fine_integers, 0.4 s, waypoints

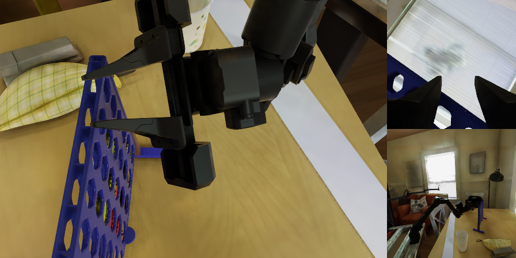R 594 48 262, 89 -25 39, -44 -72 53, 35. Camera 645 225 532, -30 -34 -89, -75 67 0
59359,4775,26211,13980,2456,19437,3549

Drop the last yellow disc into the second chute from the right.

58922,5452,26565,14437,2541,19576,3620
